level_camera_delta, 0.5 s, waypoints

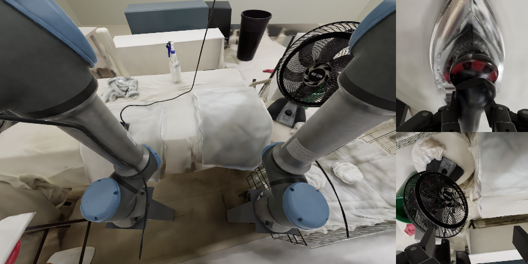R 549 -62 296, -2 88 48, -100 -2 0, 87. L -491 539 427, 38 91 13, -10 -10 99, 31. Camera 660, -1 82 57, 100 1 0

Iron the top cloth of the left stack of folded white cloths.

R500500500500500500501 L466497496500499501469
